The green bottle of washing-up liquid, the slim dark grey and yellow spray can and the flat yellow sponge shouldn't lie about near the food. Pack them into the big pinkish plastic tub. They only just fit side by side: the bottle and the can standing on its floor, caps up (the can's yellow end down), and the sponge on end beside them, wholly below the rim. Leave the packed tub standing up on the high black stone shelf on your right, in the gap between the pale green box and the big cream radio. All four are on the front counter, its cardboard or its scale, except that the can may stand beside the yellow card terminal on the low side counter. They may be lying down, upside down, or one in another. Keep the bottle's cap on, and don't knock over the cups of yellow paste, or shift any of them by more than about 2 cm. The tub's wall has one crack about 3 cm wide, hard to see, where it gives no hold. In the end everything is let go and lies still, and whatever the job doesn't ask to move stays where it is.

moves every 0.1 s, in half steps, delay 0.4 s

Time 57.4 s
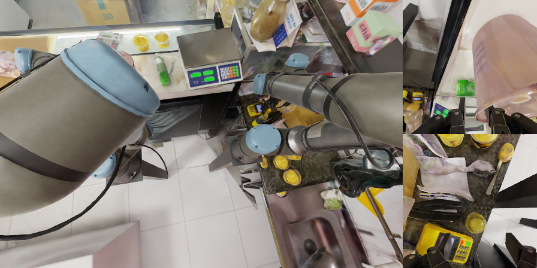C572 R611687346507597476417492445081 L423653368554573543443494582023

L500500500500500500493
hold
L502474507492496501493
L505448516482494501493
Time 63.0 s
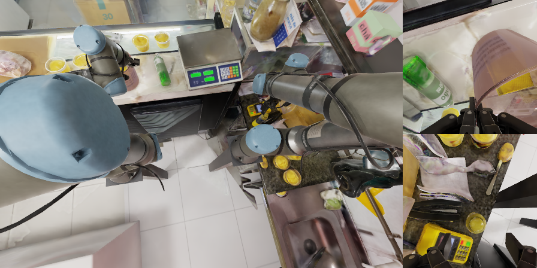C572 R611687346507597476417492445081 L427652386498587549400495505003

L491478536453482480497
L489488534454482475497
L486494535455482474497
L483502532454484471497
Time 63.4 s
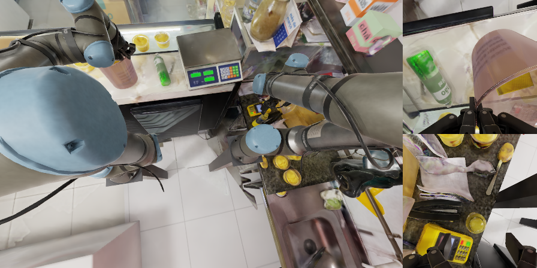C572 R611687346507597476417492445081 L426644391502596528400503497003

L482506531456484469497
L480514530458482469497
L481520528458482469497
L480526527460482467497
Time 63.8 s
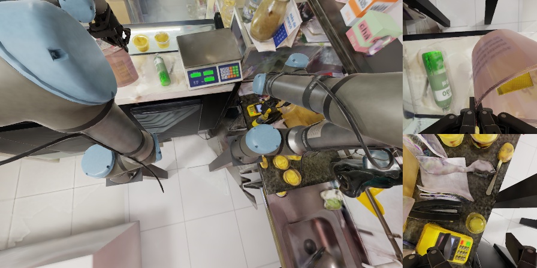C572 R611687346507597476417492445081 L424641397516599499403516483003

L479530524459484464497
L479536522462484464497
L480540520462484464497
L480538517463482462497
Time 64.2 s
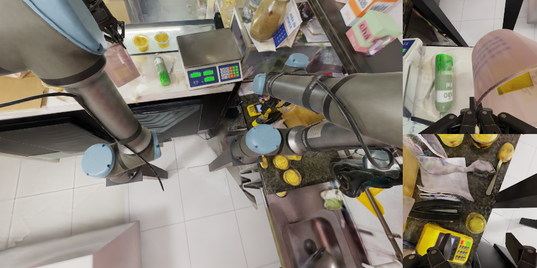C572 R611687346507597476417492445081 L420644402537590476410528467003

L480532517463482462497
L480520513464482461497
L482510511467484460497
L484502508472486464497
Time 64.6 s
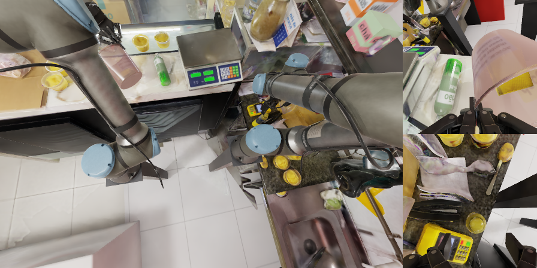C572 R611687346507597476417492445081 L416650406559571461422537450003

L486500509476488469497
L491500506482490477497
L494500505488492483497
L498500503494496491497
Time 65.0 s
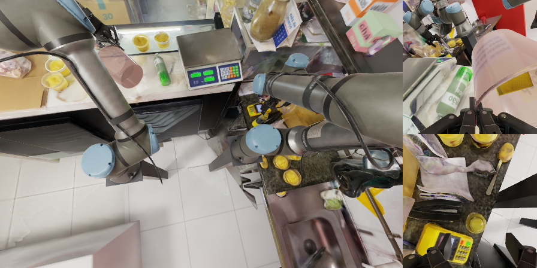C572 R611687346507597476417492445081 L413653408578544455438541433003

hold
hold
hold
hold
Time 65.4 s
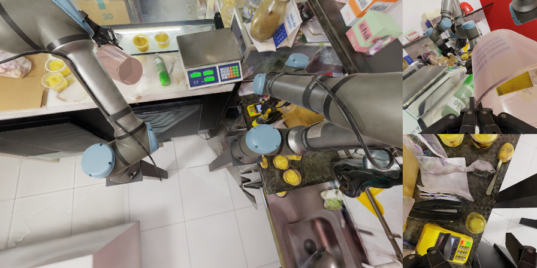C572 R611687346507597476417492445081 L411652409586527456448541425003

L496502505498498496497
L492502507494496491497
L489504512489492484497
L486504515486492479497
L488504516487492480497
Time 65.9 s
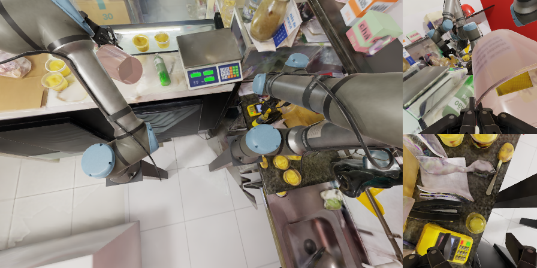C572 R611687346507597476417492445081 L411652410586526456449542425003

L489504514490494483497
L493502510494494488497
L494502508494496491497
hold
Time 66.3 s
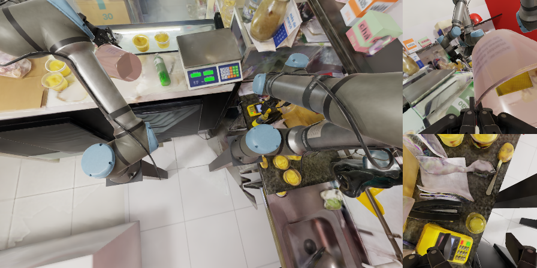C572 R611687346507597476417492445081 L409653412590514459457541420003

hold
hold
hold
hold
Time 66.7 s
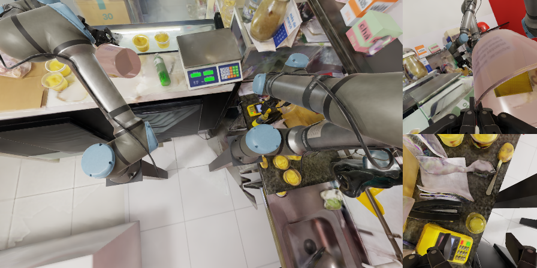C572 R611687346507597476417492445081 L408653414592506461463541417003

hold
hold
hold
hold
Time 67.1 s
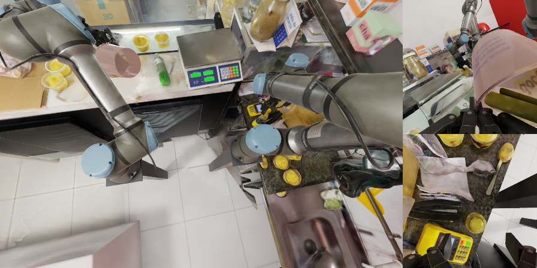C572 R611687346507597476417492445081 L408653414592505461463540416003

hold
hold
hold
L505506486
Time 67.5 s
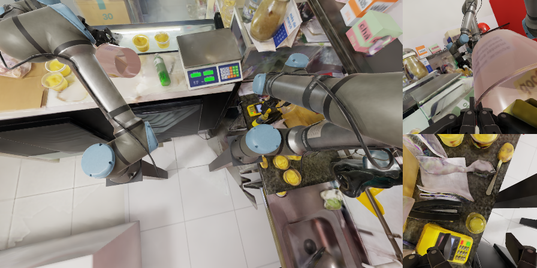C572 R611687346507597476417492445081 L408653414592505461463540416003

L512510474
L516512462
L516508459
L514508455
L512504457
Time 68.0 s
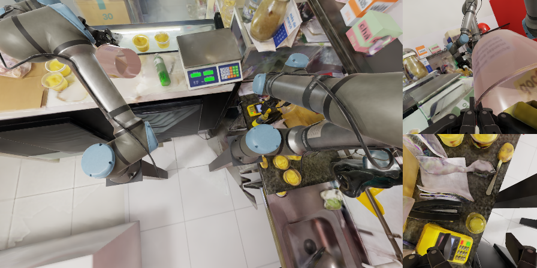C572 R611687346507597476417492445081 L408654413592505461463540416003

L511502456
L510500457
L509498454
L510498457
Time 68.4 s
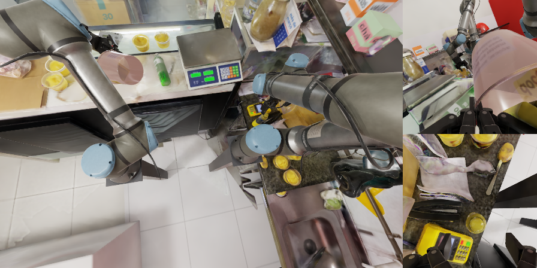C572 R611687346507597476417492445081 L411656405592505461463540416003

L508498459
L509498462
L505498476
L502498491
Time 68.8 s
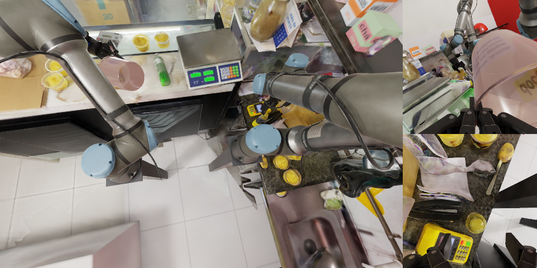C572 R611687346507597476417492445081 L413657397592505461463540416003

hold
hold
hold
hold
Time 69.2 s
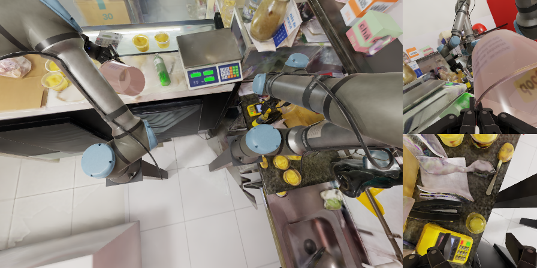C572 R611687346507597476417492445081 L415657391592505461463540416003

L506484505510504513497
L516468509518508526497
L528454513528514539497
L532452514532516544497
L536458515536518549497
L538462513537516550497
L539468512538516549497
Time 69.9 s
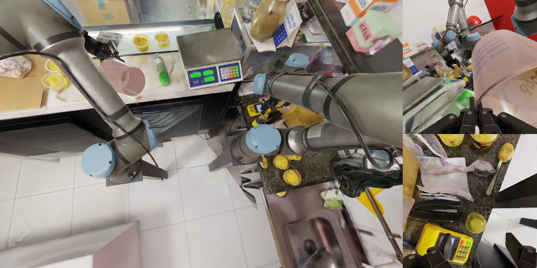C572 R611687346507597476417492445081 L416653392590517459456542421003

L540466510538518549497
L541470508540518547497
L544470505542518547497
L544474501546518542497
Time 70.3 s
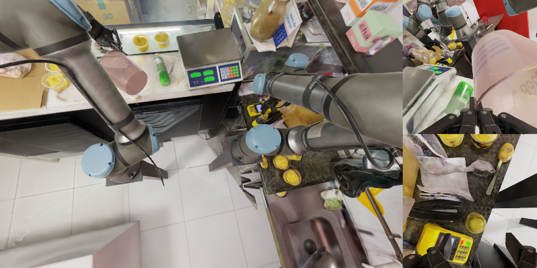C572 R611687346507597476417492445081 L422646395574553459435542437003

L547474500546520542497
L546476499546520539497
L546474499546520539497
L545484496547520538497
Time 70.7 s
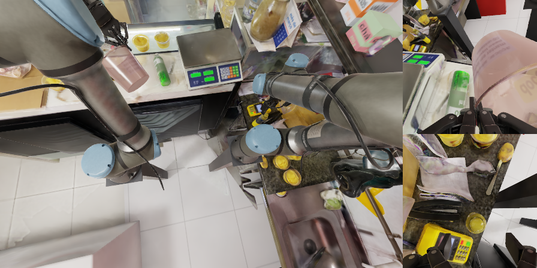C572 R611687346507597476417492445081 L430640396550581470417534455003

L544494495550520537497
L542514491553520532497
L538524489554520528497
L537532488552520527497
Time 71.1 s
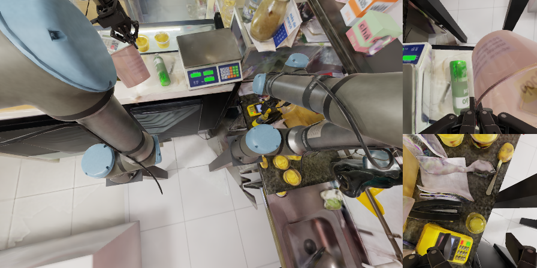C572 R611687346507597476417492445081 L438636396524597492405521475003

L534532488552520527497
L528536489542516521497
L522540491532512514497
L511544496517506508497
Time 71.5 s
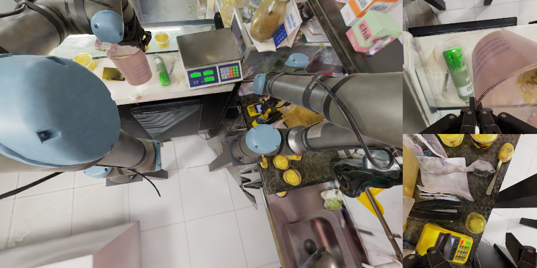C572 R611687346507597476417492445081 L445639395504597523400506492003

L505548496508502503497
L501538498
L501530498
L501514498
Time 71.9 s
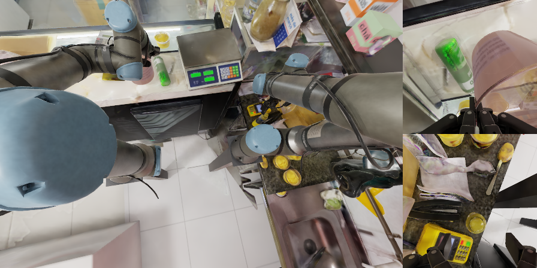C572 R611687346507597476417492445081 L450645393496588547400494502003

L501508498
hold
hold
R500500500500500500491 L502500501500500500522
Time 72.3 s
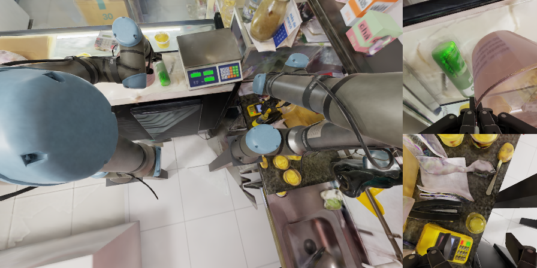C572 R611687346507597476417492445081 L450652393495587548400494502003

R500500500500500500491 L502500501500500500522
R500500500500500500491 L500500500500500500522
L500500500500500500511
L500466500
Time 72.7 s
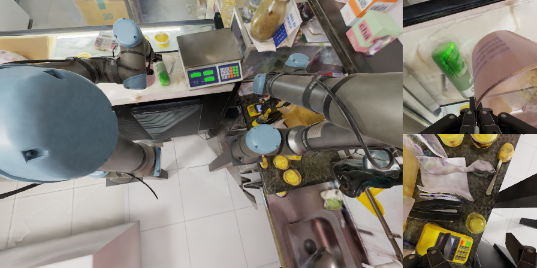C572 R611687346507597476417492445081 L450652393495587548400494502003

L497432500
L469404492500484493500
L442406481499468484500
L408418469499446474500
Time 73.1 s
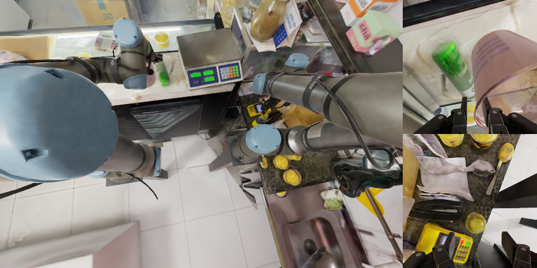C572 R611687346507597476417492445072 L450652393495587548400494502025

L394430465497436470500
L382440461497428468500
L382440461498428469500
L381442458500428467500
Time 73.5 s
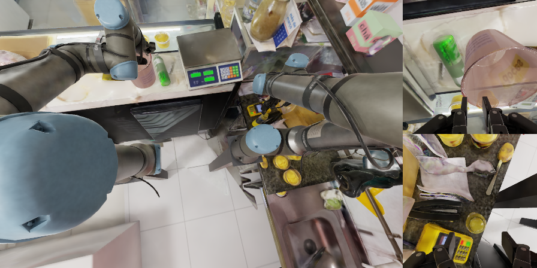C572 R611687346507597476417492445072 L443637391495588547401500489025

L383440460500428467500
L383440460498430466500
L383440460498430469500
R503528492502500497500 L381440458498430469500
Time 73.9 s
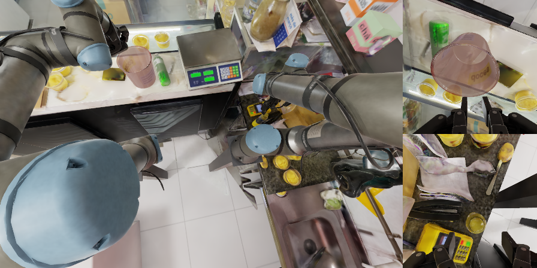C572 R611687346507597476417492445072 L422625384492590543417518447025

R506556485505500496500 L383440460498428469500
R507568480 L384444461498428466500
R505560484 L387448460498428466500
R505546486 L393460462498430466500
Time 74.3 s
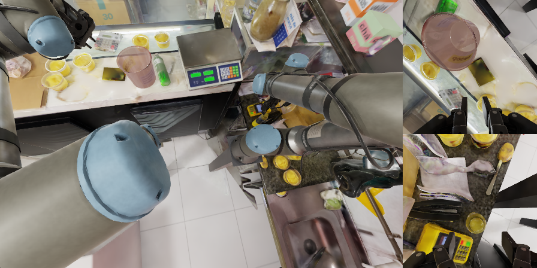C572 R612688346507597476417493445072 L400615376493592538454531417025

R504536488 L399468464498430469500
R504518495 L414482471497434470500
R501508498 L425490474498440473500
L446498482498456479500
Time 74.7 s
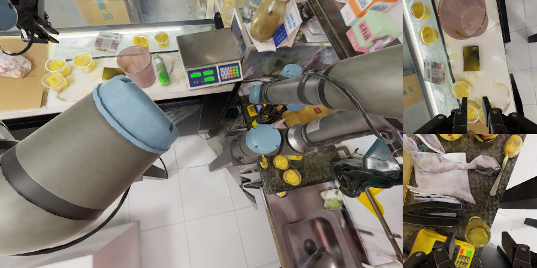C572 R613699343508597478417495445072 L379604369496594534503534406025

L461498486499468484500
L482498494500484493500
L492500497500492497500
hold
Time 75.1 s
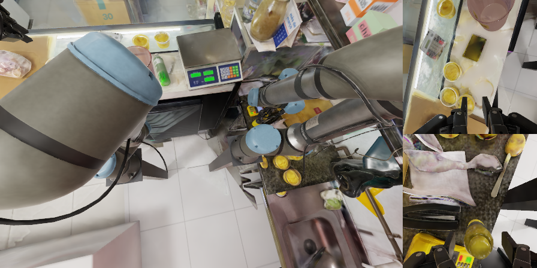C572 R613702342508597478417495445072 L364601363500595532546529416025

hold
hold
hold
R500500500500500500460
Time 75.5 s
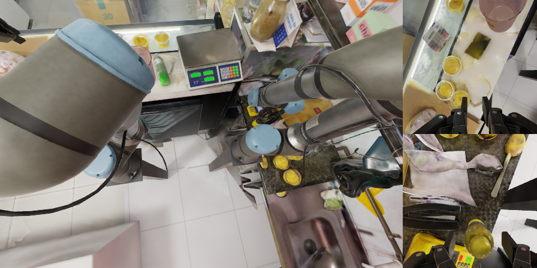C572 R613702342509597478417495445072 L360601362501595532556526421025

R500498500500500500460
R500498500500500500460
R500500500500500500460
R500500500500500500460
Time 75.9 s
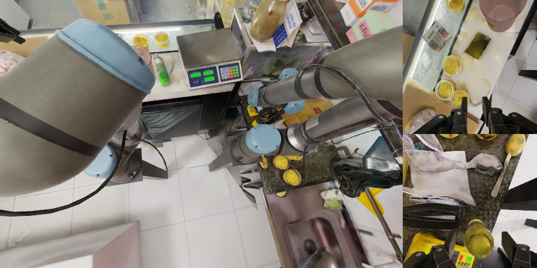C572 R613702342509597478417495445071 L360601362501595532556526421025

R500500500500500500460
R500500497498500499460
hold
R496466499
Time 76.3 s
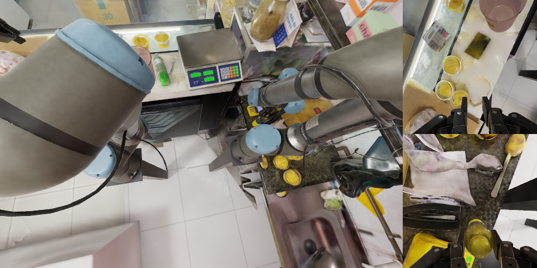C572 R613702342509597478417495445041 L360601362501595532556526421025

R494432501500498500490
R464396515502488501490
R436390522502480501490
R407388530503472500490
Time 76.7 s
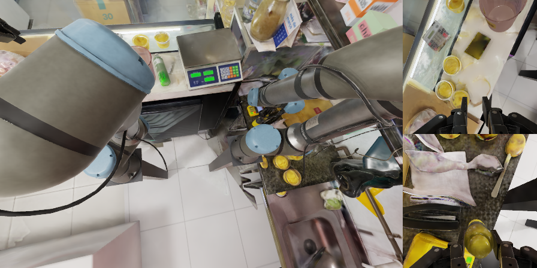C572 R613701342509597477417495445041 L360601362501595532556526421025

R402390531503472500490
R398392533501470498490
R399392532500470500490
R399392532500470500490
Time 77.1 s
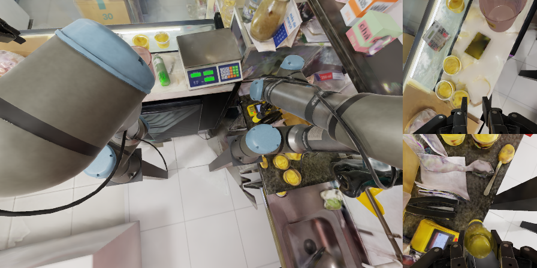C572 R605684344511597479422495438041 L360601362501595532556526421025

R399392532502470501490
R399392532503470500490
R400392530503470500490
R399392532501470498490
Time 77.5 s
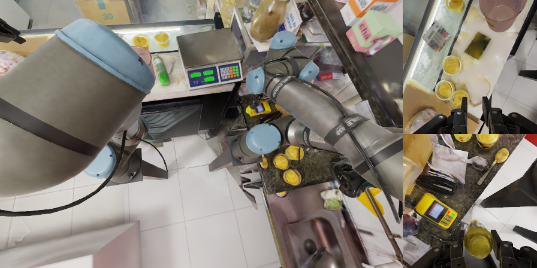C572 R587664350515597482435496424041 L360601362501595532556526421025

R398394533500470500490
R392402534500468500490
R386408535500466500490
R380422537501462498490
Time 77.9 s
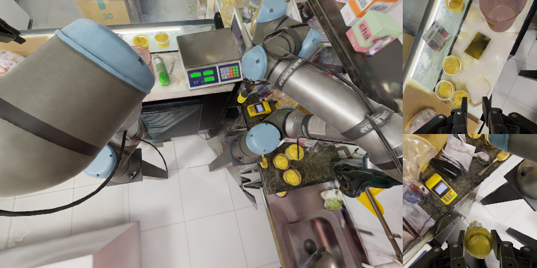C572 R568644356518597486451497413041 L360601362501595532556526421025

R376428539501462498490
R369442542501460498490
R364450541501460498490
R360466543501458498490
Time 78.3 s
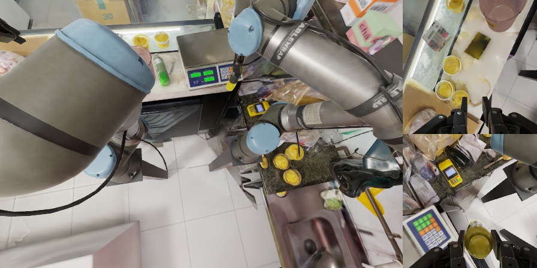C572 R548626363521597491470497405041 L360601362501595532556526421025

R360474543501456498490
R356488545500456500490
R356494545500456500490
R355500547501458498490
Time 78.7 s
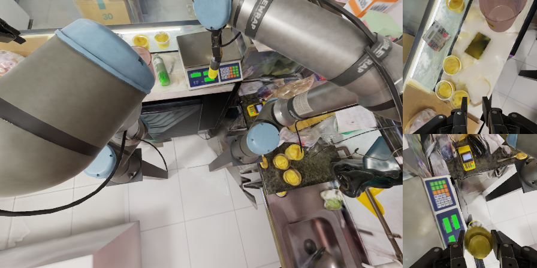C572 R524615371523597497496498400041 L360601362501595532556526421025

R356500545503456500490
R355500544503456500490
R355500544500456500490
R354502545501458498490
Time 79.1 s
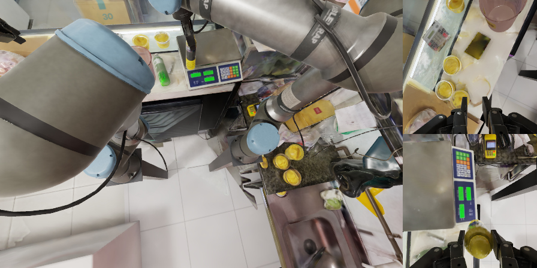C572 R497612379524597504523499403041 L360601362501595532556526421025

R355502547501456498490
R355502544501456498490
R355500544501456498490
R368502539501462498490
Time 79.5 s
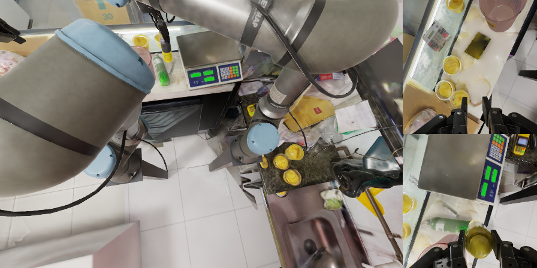C572 R471612388522597512550499413042 L360601362501595532556526421025

R382502537501464498490
R414504525500474500490
R434502518500480500490
R468502509500490500490
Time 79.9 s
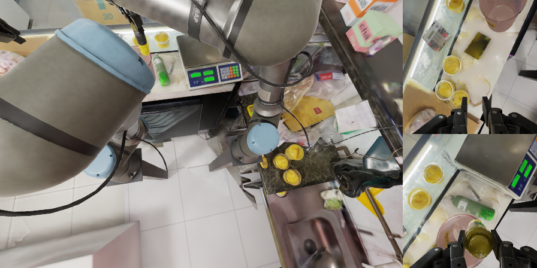C572 R444612396518597518571500430042 L360601362501595532556526421025

R485500504
R501502498
hold
hold
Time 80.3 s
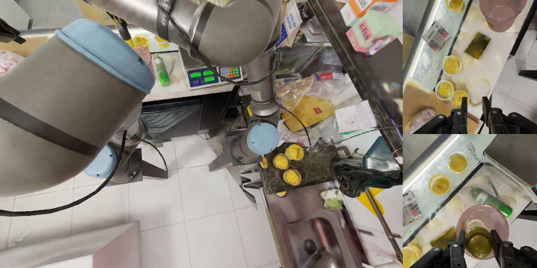C572 R429612401515597521582500442042 L360601362501595532556526421025

hold
hold
R500530500
R500562500502500501490
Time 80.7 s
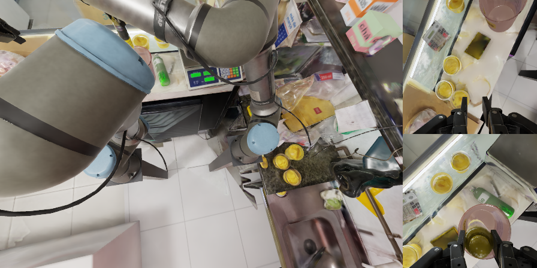C572 R428613401515597521583500444042 L360601362501595532556526421025

R501588498
R501590498
R500592500
R500592500
R500594500
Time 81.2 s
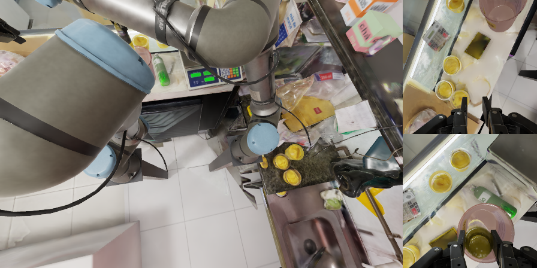C572 R428620401515596522583500444042 L360601362501595532556526421025

R500594500
R500582500
R500572500
R501560498
